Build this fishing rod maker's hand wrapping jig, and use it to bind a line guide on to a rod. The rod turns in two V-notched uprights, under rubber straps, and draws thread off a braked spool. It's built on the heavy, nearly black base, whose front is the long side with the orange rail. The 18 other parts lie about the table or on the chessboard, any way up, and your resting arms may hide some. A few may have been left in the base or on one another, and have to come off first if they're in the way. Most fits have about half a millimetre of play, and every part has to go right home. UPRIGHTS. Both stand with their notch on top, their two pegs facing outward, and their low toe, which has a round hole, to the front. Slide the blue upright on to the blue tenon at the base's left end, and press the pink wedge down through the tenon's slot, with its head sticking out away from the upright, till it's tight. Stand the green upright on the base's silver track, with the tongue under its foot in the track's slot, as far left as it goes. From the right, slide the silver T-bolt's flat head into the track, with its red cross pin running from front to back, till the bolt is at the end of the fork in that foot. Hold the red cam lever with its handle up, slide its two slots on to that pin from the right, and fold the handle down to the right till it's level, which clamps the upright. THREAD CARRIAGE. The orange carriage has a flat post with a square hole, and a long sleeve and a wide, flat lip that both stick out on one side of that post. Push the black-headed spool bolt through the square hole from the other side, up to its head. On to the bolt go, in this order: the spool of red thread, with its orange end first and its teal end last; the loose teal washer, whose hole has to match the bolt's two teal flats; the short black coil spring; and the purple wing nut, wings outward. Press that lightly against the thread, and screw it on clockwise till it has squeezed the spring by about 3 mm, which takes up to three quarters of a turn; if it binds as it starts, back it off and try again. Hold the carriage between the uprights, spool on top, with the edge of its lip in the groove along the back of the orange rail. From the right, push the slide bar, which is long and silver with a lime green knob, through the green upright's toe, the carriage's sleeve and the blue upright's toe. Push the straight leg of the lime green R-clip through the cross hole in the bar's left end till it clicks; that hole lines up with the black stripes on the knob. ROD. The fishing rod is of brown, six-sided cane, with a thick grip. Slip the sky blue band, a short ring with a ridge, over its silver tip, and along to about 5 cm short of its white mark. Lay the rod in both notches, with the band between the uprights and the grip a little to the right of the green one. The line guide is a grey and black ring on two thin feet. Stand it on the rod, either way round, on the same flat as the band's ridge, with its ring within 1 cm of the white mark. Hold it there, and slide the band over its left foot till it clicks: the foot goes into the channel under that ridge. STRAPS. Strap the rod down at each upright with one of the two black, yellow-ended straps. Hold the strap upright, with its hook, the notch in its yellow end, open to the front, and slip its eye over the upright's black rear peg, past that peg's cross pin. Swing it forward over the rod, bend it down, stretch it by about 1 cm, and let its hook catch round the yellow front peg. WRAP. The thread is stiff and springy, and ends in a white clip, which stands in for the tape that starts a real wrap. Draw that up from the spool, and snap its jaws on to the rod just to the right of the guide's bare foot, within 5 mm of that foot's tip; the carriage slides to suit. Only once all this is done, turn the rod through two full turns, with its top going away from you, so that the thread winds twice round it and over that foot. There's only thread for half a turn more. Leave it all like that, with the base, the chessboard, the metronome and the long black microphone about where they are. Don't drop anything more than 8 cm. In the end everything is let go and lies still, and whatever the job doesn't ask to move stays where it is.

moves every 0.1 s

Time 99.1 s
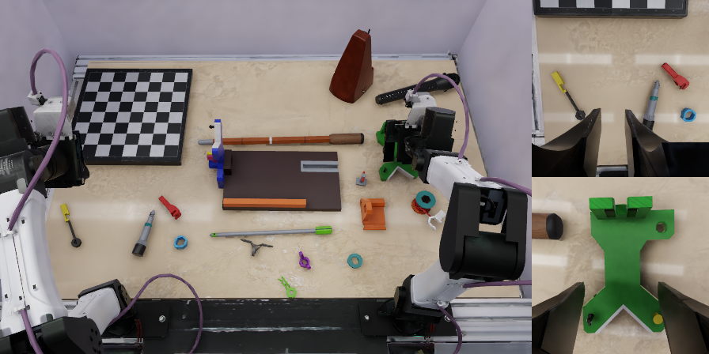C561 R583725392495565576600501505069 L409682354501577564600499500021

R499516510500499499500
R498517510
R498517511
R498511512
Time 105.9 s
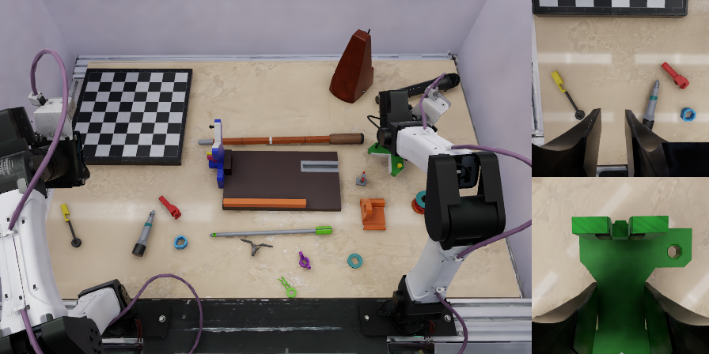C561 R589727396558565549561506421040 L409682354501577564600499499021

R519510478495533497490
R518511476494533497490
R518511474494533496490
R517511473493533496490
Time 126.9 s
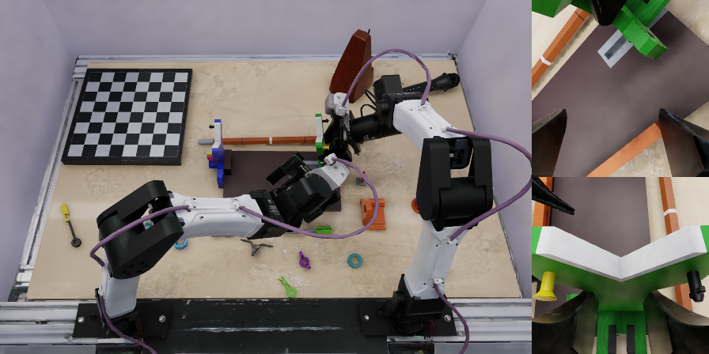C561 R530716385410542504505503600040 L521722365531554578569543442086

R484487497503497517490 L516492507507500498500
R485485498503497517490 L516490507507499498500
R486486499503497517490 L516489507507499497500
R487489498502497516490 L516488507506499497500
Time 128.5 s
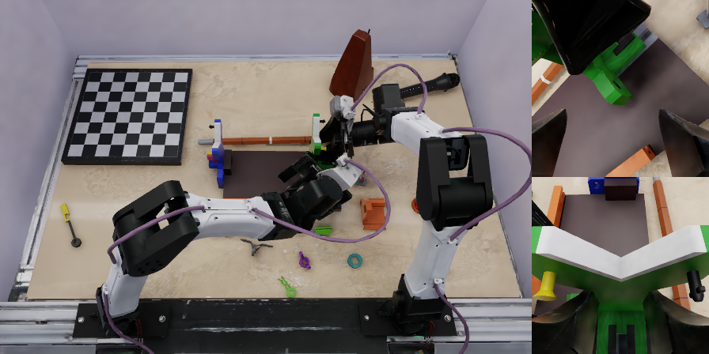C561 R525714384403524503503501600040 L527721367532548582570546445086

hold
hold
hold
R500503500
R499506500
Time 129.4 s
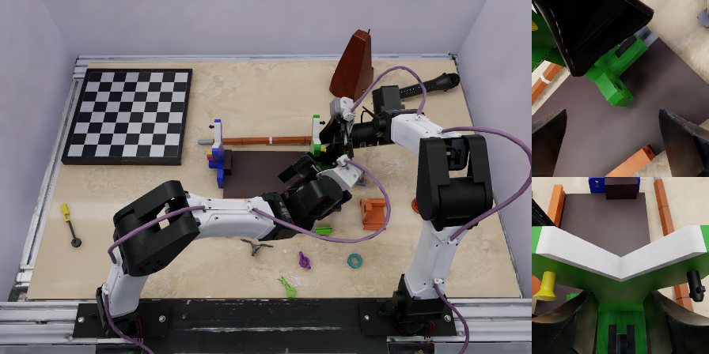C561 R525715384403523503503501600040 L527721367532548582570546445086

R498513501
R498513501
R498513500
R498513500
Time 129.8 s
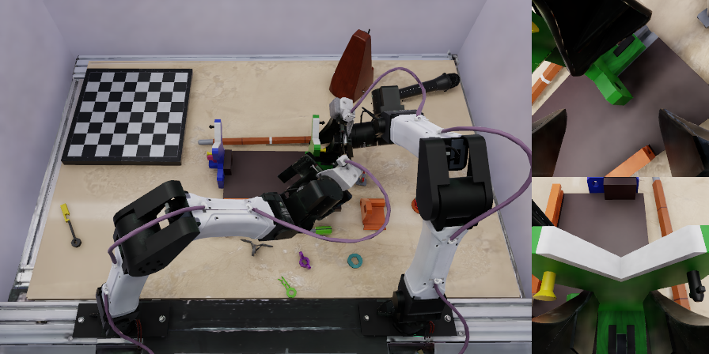C561 R524715384403523503503499600040 L527721367532548582570546445086

R499513500
R499512500
R499511500
R499508500
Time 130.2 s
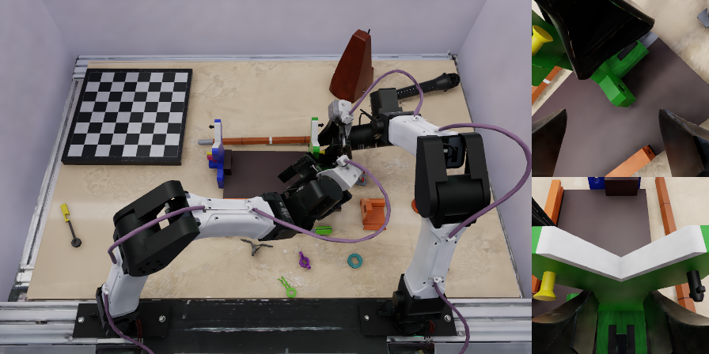C561 R524717384403523502502501600040 L527721367532548582570546445086

R500503501
hold
hold
hold
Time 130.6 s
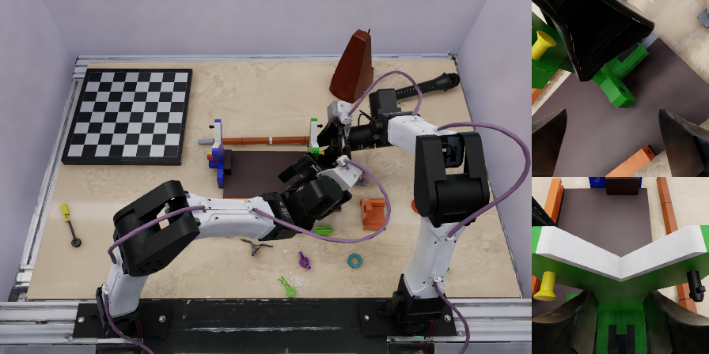C561 R524718384403523502502500600040 L527721367532548582570546445086

hold
R502503502499501500490
R503505503
R503506503
R503505502499501499490
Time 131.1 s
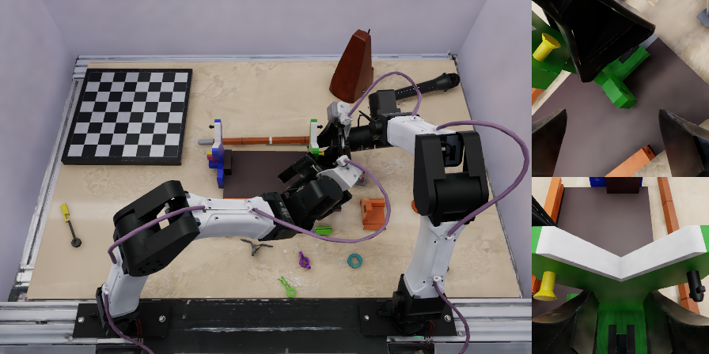C561 R524719384403523502502501600040 L527721367532548581570546445086

R502505502501501499490
R502506503
R501507502
R500507502501500500490
R499506501
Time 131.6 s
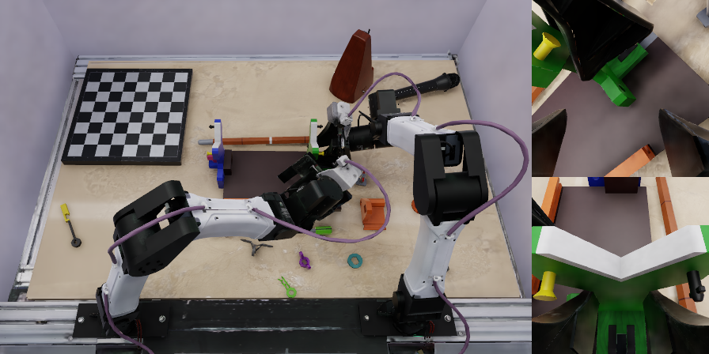C561 R524719385403523502502500600040 L527721367532548581570546445086

R499505500500500501490
R498502500
R497502500500501500490
R496500500
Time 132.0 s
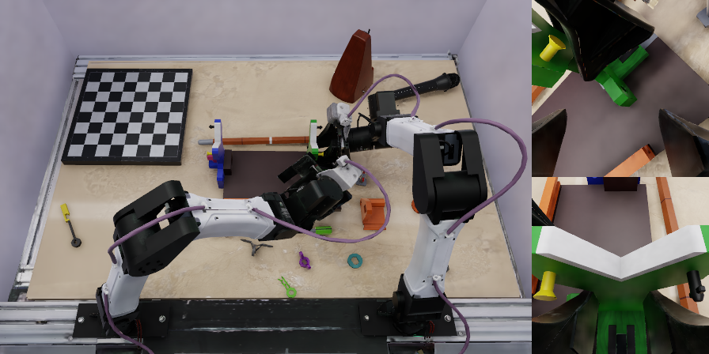C561 R524720385403523502502501600040 L527721367532548581570546445086

R495500500500501502490
R494500500
R494500500501499501490
R495501500501500499490
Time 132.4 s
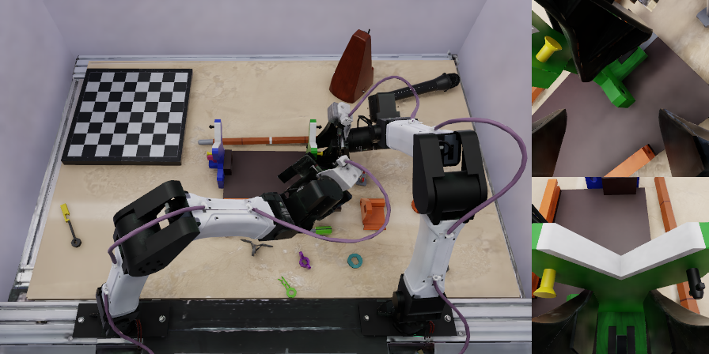C561 R523720385402521503503502600040 L527721367532548581570546445086

R495501500
R495501499
R495501499
R495501499
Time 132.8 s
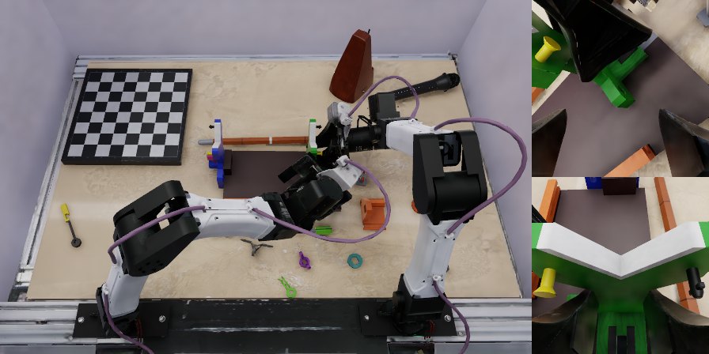C561 R523720385402521503503502600040 L527721367532548581570546445086

R495501499
R496501499
R496501499
R496501499502500498490
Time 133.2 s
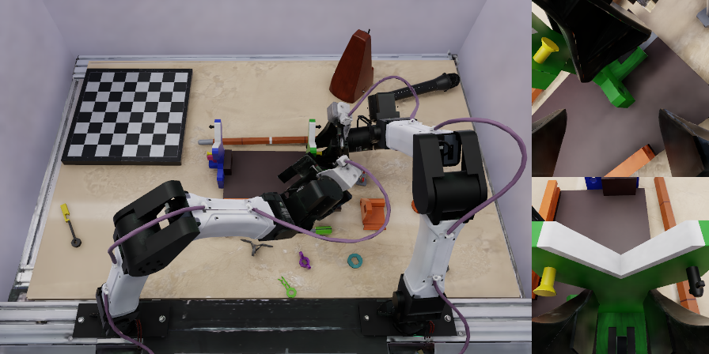C561 R523720385402521503503502600040 L527721367532548581570546445086

R496501499
R496501499
R496501499
R496501499
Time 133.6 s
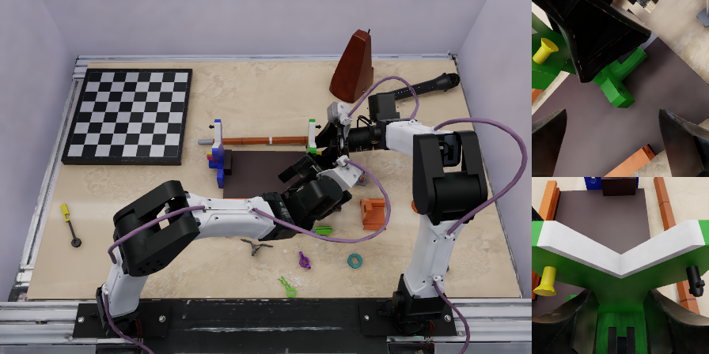C561 R523720385402521503504502600040 L527721367532548581570546445086

R496501499502499498490
R496501499502499498490
R496501499
R496501499
R499501500501500499490 L488493499499498499500
R501501501500501500490 L475486499497496498500
R501501501500501500524 L476487499497496498500
R501501500500500500524 L480488498498497497500
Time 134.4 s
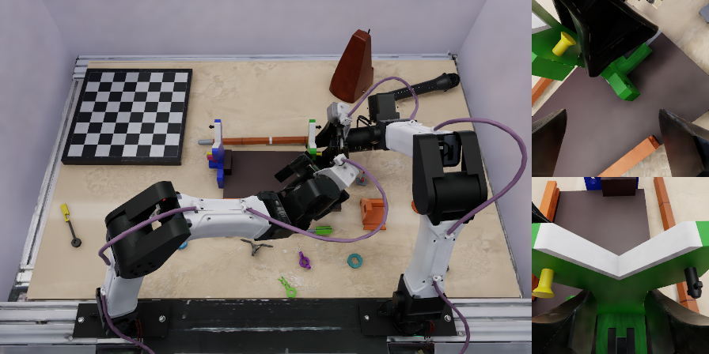C561 R523720385402520503503501600052 L525717366533549581570545445086

R501500500500500500521 L485495500498497498500
R503501500 L486506501498497500500
R504501501 L486509501497497501500
R504501501 L487508501498497501500
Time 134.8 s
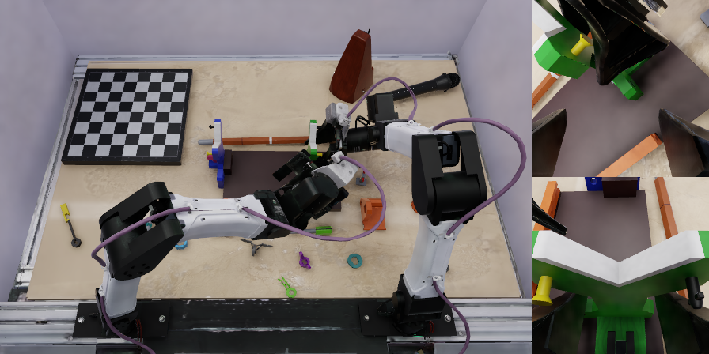C561 R522720385402520503503501600063 L524717366532549581571544445086

R504500501 L489506501
R506498500 L480494500498496498500
R508495500 L470484498497495496500
R510492502 L462476496496493495500
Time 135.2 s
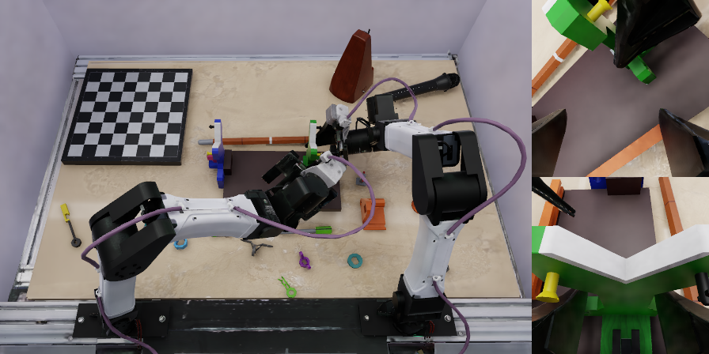C561 R522721384402521502502503600063 L518718365529552580572544446086

R514486504 L460473496496492494500
R516483505 L460478495496493495500
R517482502 L458487493494493497500
R512487500 L470497494495495500500
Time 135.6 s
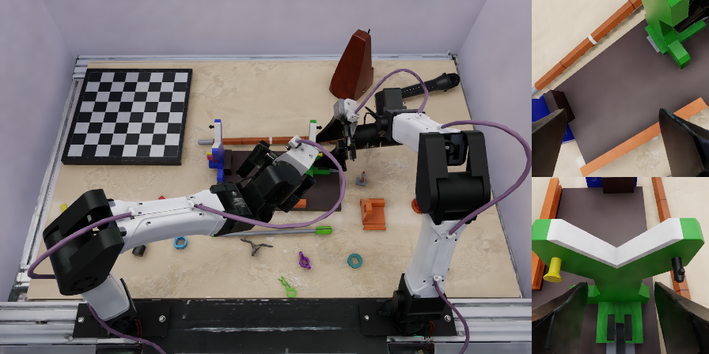C561 R527717385403522503504501600063 L504707365526552582580535452086

R510488498 L471496494495495500500
R510488497 L469496493494495500500
R512486499 L460494492493494499500
R510487501 L469493495495495499500
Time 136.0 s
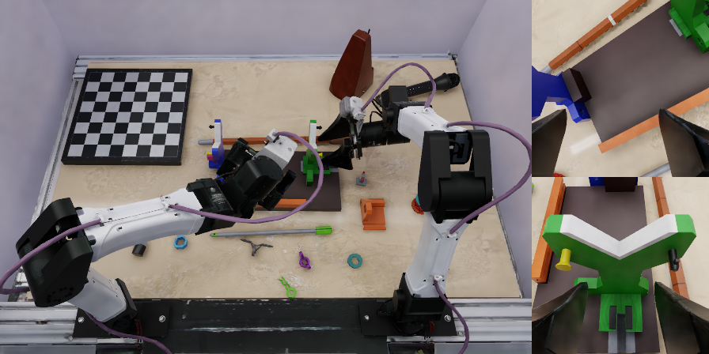C561 R530715385403523503503500600063 L494703364522555581584531456086

R508491498494503501500 L469492495495495498500
R506494495488504499500 L468496493494495499500
R506495495484505498500 L460497492493494500500
R506495496487505498500 L470498494494496500500
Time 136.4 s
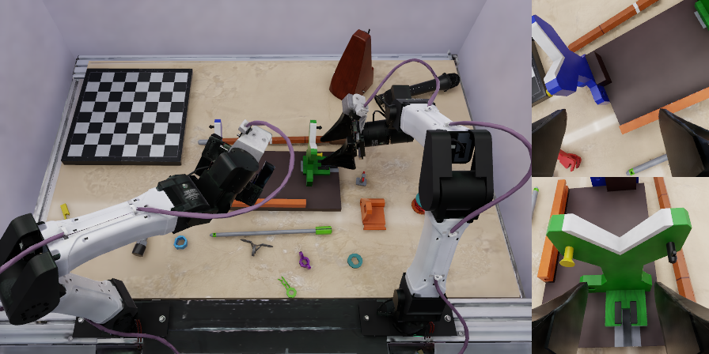C561 R531714384403523503504506600063 L485700363519556580588527460086

R508495497486506496500 L470496494495496500500
R509495498486506495500 L469498493493496500500
R510494497484507494500 L461498492492494500500
R509492498488506495500 L471499493494496500500
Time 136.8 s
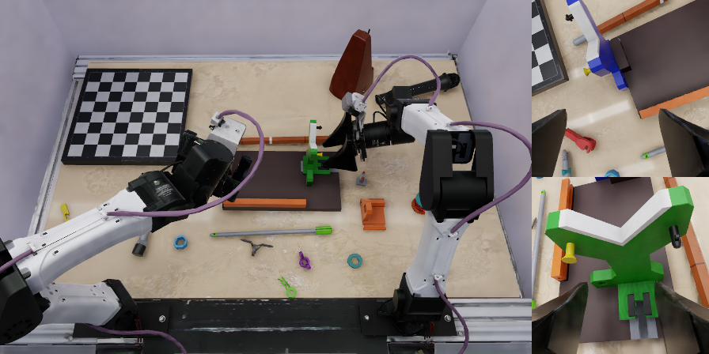C561 R533716382404527503509522597063 L472695362515559580592522466086

R509491499488507495500 L471498492494496500500
R509490499487507495500 L469500492493497500500
R510489499486508494500 L461499492491495500500
R508488500490506495500 L470500494493497500500
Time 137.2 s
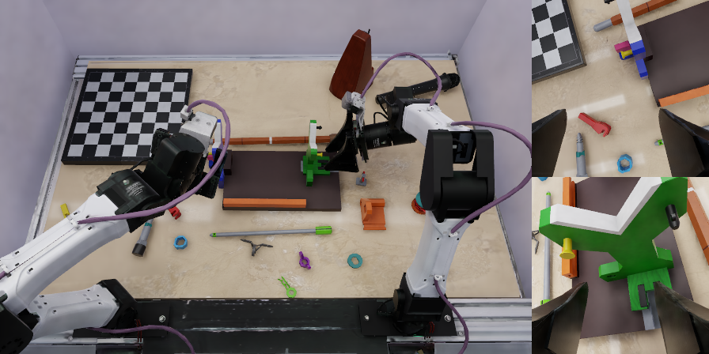C561 R534717380405532503515535592063 L461691361512561578595517472086

R508487500490507495500 L472499492493498500500
R509487500489508495500 L472499493493498500500
R510487499487509494500 L464497493492496500500
R509486500490507495500 L474496495494498500500
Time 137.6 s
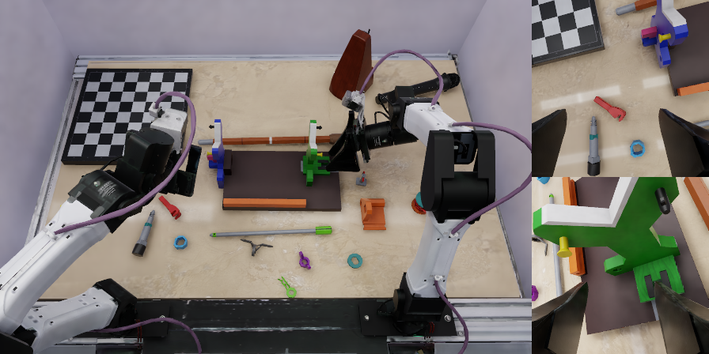C561 R535718379407536504521546586063 L450690359507565576597512480086

R508487500490508495500 L475493495494500500500
R508487499489508495500 L474490496494501499500
R509488499487509494500 L465486497494498499500
R508487500491508495500 L476485499497500499500
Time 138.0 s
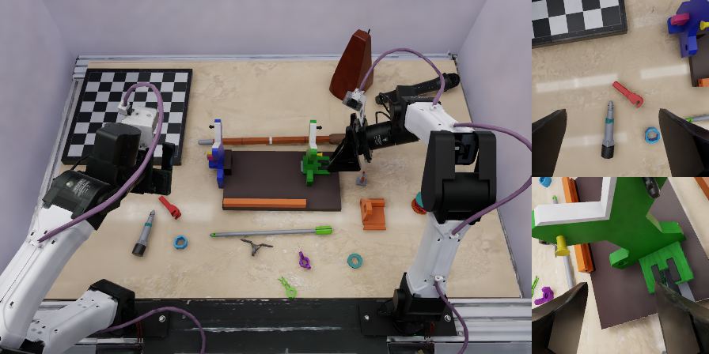C561 R537718378409540504528556578063 L438689357503569572599509488086

R509487500491508495500 L478485498497502499500
R509487500490509495500 L476488497496503498500
R509487499488510494500 L466486497495500498500
R508487500491509495500 L476486499497501499500
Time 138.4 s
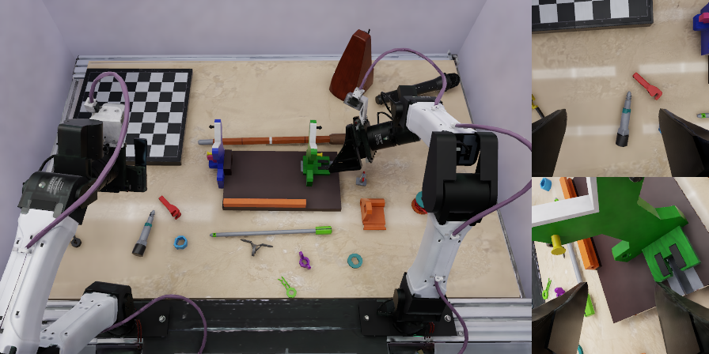C561 R538719376411545505535563569063 L426687356499572569600505496086

R508487500491509495500 L480487499497504499500
R508488499490510495500 L477489499496504498500
R509489498488511494500 L467488499495501497500
R510490497484513493500 L463489500495500497500
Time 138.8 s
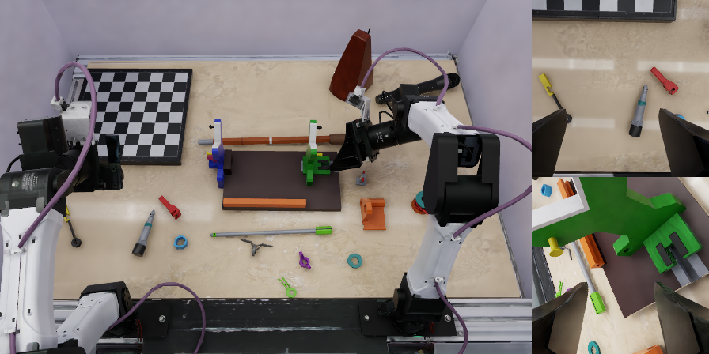C561 R539718376413548506541568560063 L417684354497574567600502501086

R511491495482515492500 L469493501495503497500
R511491495479517491500 L484496503496506498500
R512490495479518491500 L496496505498508499500
R512490494478519491500 L505495507500509500500
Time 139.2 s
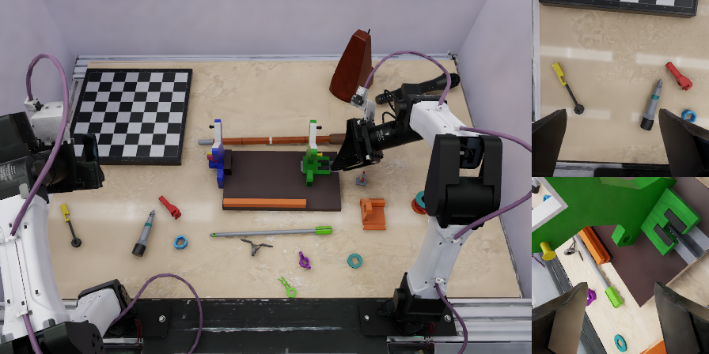C561 R541718374417555506553575541063 L408684352496577563600499507086

R512491494478520491500 L505494508501508500500
R512491495479521491500 L504494508501507500500
R511492495479521491500 L504494508501507500500
R511492494479522491500 L503495507501505501500
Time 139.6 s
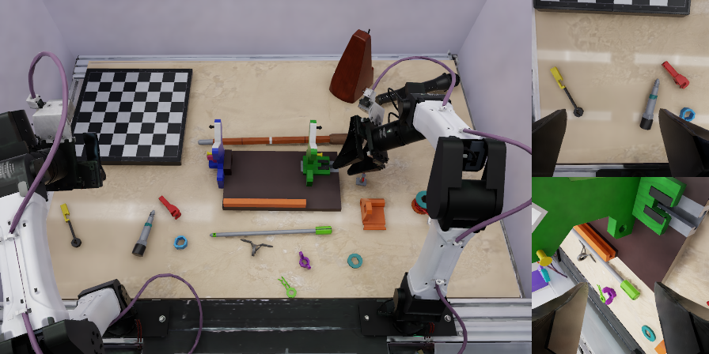C561 R543717372423564507564576511063 L409683353500577564600499502086

R512494493478522491500 L502497505500504500500
R512494493478523491492 L501499502
R512495493479523491492
R512494494479523491494
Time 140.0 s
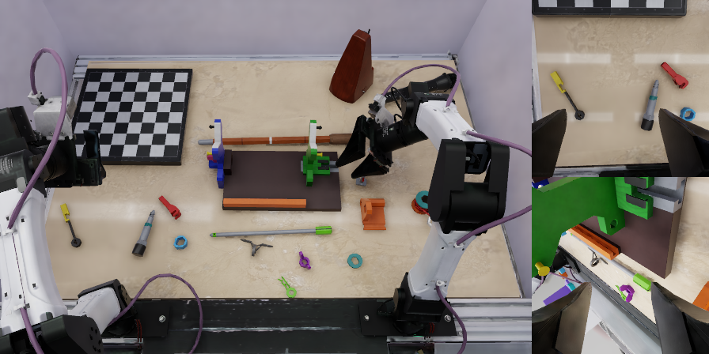C561 R545717371429570508569571484056 L409682354502577564600499499086

R512494494480524491500
R513494495480524491500
R513494495481525491500
R513495495481525491500
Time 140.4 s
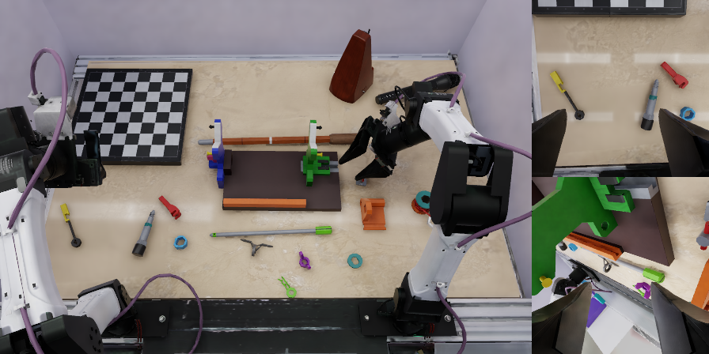C561 R547717371436577508568561459056 L409682354502577564600499499086

R513495496481526491500
R514496496481526491500
R514496496482527491500
R515496497483527491500
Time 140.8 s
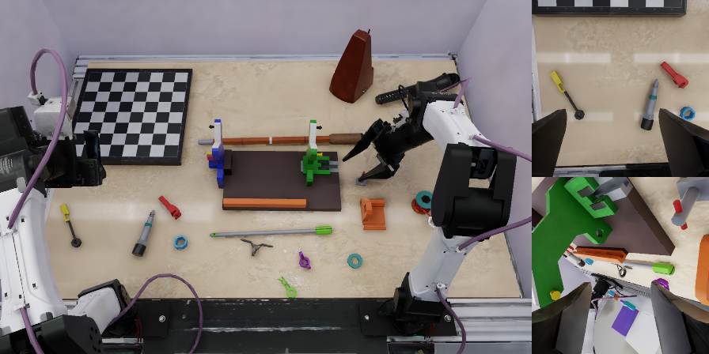C561 R550716371443582507560547435056 L409682354502577564600499499086

R515496497483527491500
R515496497484528490500
R515498497484528490500
R516498498484528490500
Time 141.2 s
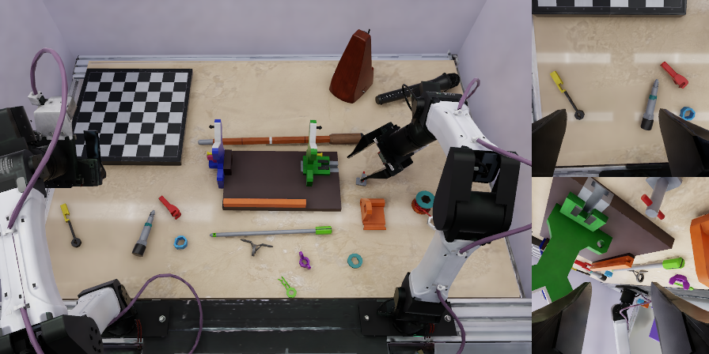C561 R552716371451587507546533417056 L409682354502577564600499499086

R516499498485529490500
R517500499485529490500
R517501499486530490500
R517501499487530490500
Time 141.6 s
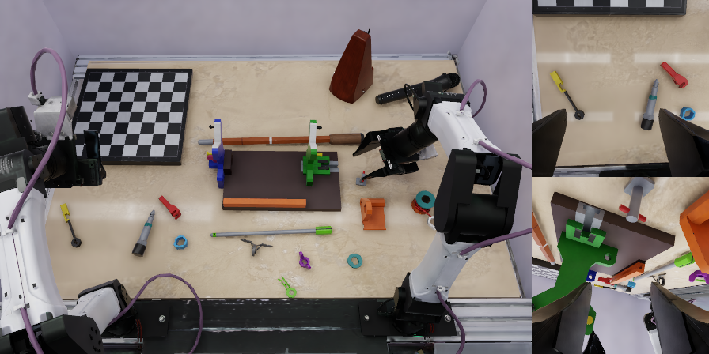C561 R555717372458591506526518405056 L409682354502577564600499499086

R517502499487530490500
R516503499488529490500
R516504500489529490500
R514503498491523491500
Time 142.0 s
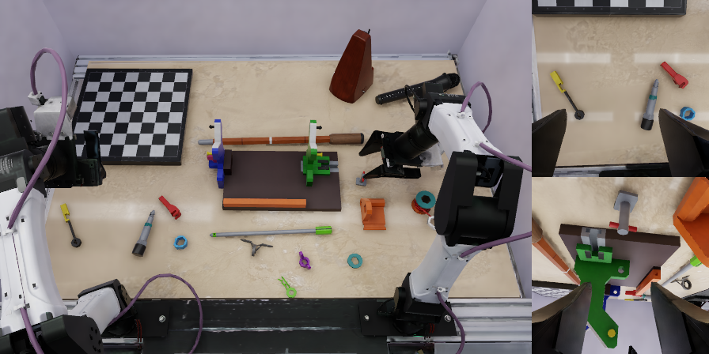C561 R557719373466594505503506400056 L409682354502577564600499499086

R513503499492522492500
R512503499493521492500
R511504499494521492500
R509502498495516493500
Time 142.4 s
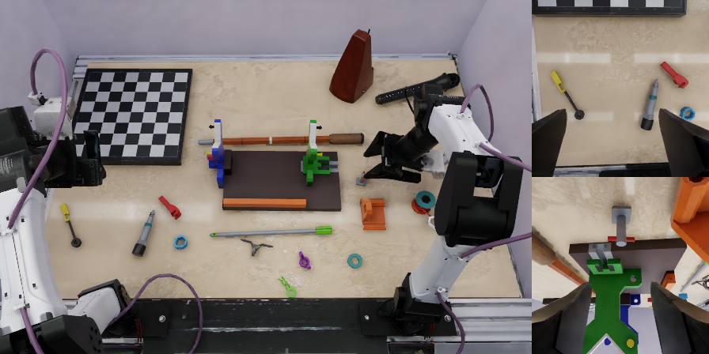C561 R559720374471596503486499401056 L409682354502577564600499499086

R508500498498511494500
R507497499500506495500
R506497499501504496500
R505496498501503496500
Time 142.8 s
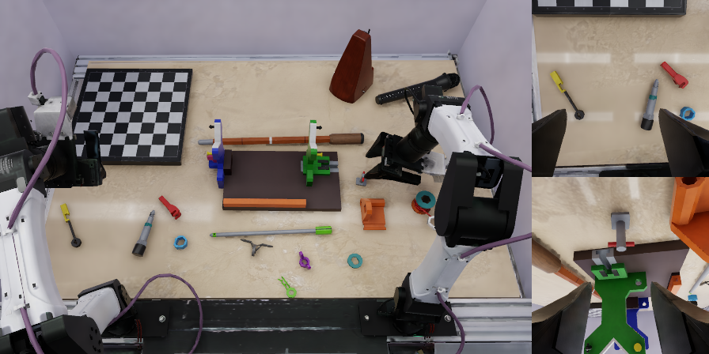C561 R560721374472596503481497402056 L409682354502577564600499499086

R505496498501503496500
R504497498501502497500
R503499499
R501501499
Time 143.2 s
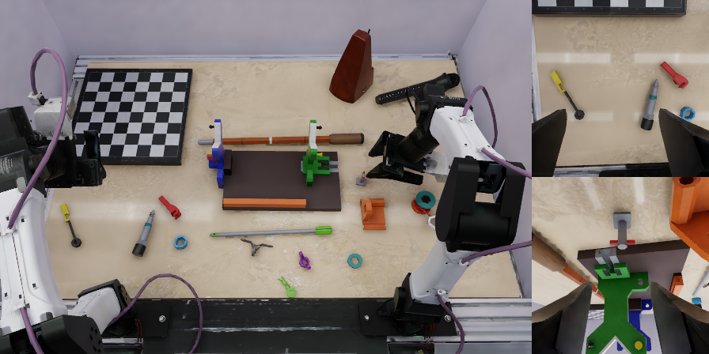C561 R561720374475597505479500402056 L409682354502577564600499499086

R500502499
R500502499
R499502499
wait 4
R497511500
R495520500
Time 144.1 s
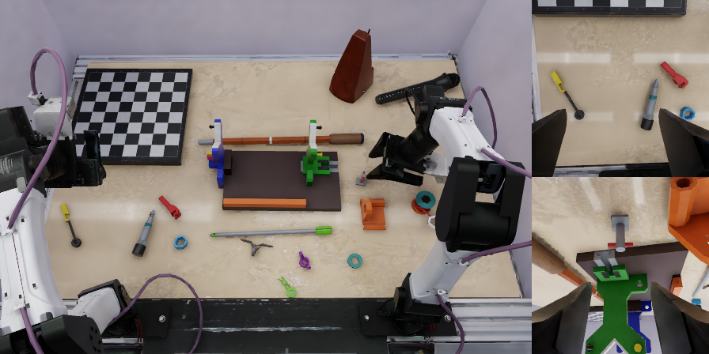C561 R561720373476597504478499402056 L409682354502577564600499499086

R495519500
R496520504500500501500
R497519506
R497521505
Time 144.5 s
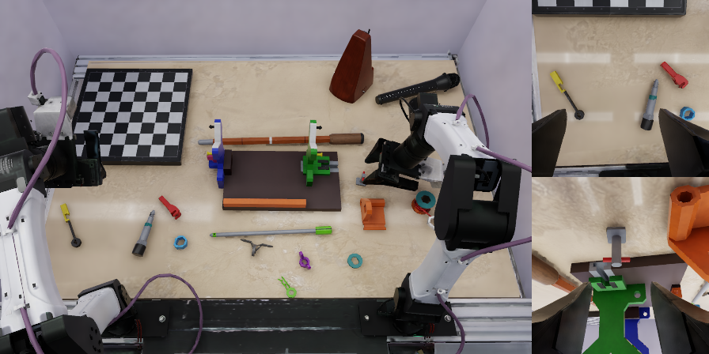C561 R560726372475597504479499402056 L409682354502577564600499499086

R496520503
R497514504500500501500
R498512504
R499512504
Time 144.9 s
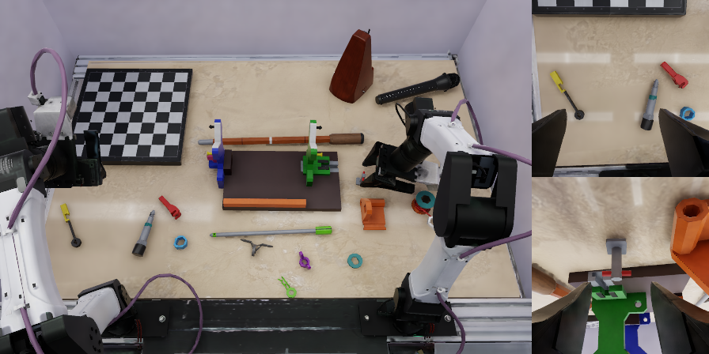C561 R559729373476597504480499402056 L409682354502577564600499499086

R498514502
R497515502
R497513502
R498510502
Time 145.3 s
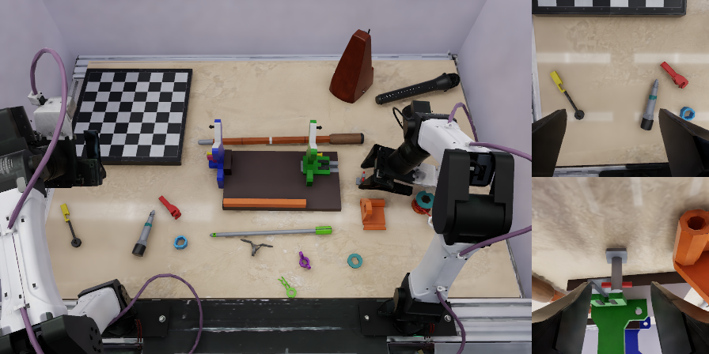C561 R559732373475597504480499402056 L409682354502577564600499499086

R499507502
R499505501
R499505500
R499505500
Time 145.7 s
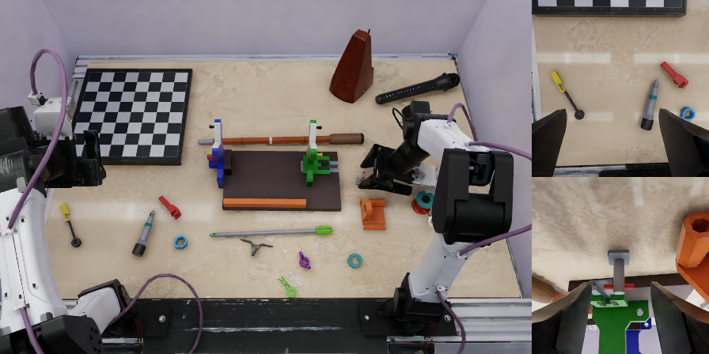C561 R559733373476597504480499402056 L409682354502577564600499499086

R499504500
R499503500
hold
hold
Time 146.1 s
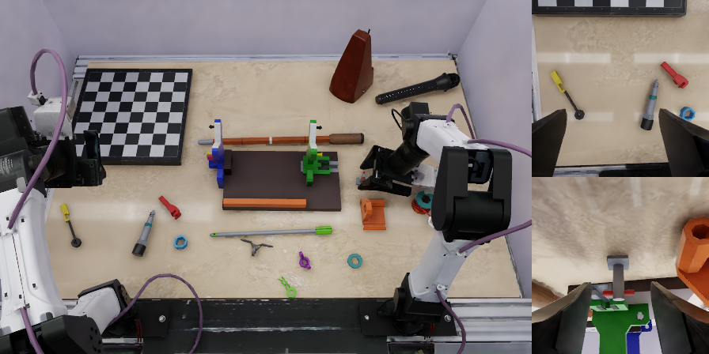C561 R559734373475597503479498402056 L409682354502577564600499499086

hold
R499499500500500501460
R499499500500500501460
R500499500500500501471
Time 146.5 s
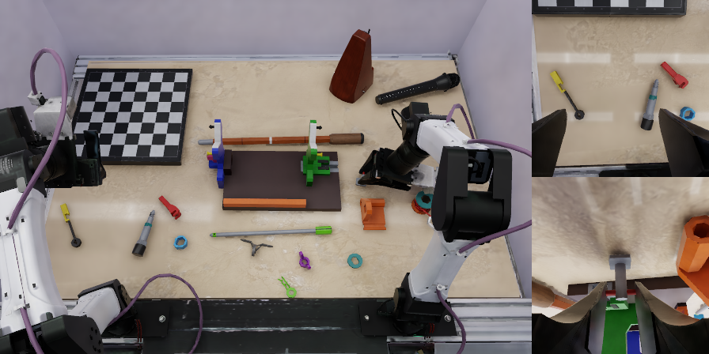C561 R559734373475597503479498402026 L409682354502577564600499499086

R500500500500500500490
R500500500500500500490
R500500500500500500490
R500492500
R500484500
R500477501
R501470503
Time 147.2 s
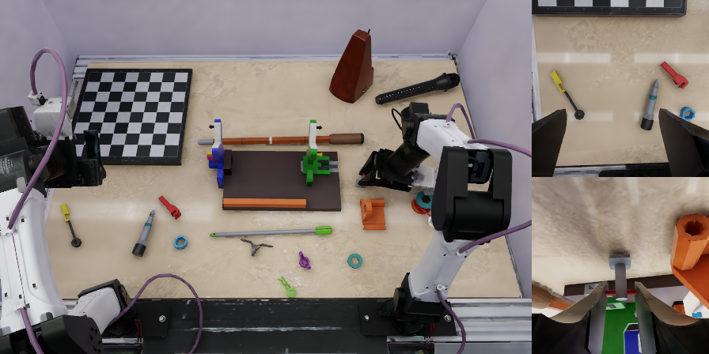C561 R558733372474597501479496402026 L409682354502577564600499499086

R501471506503500500490
R501475506504500500490
R500480504504500500490
R500482504504500500490
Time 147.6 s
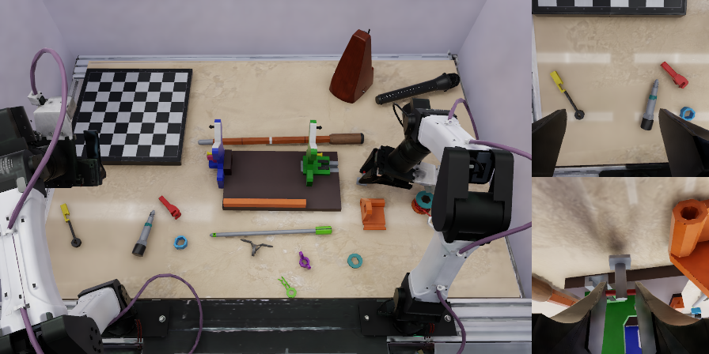C561 R558731372474597500479495402026 L409682354502577564600499499086

R501482505505500500490
R501482506505500500490
R501483506505500500490
R500489506503499499490
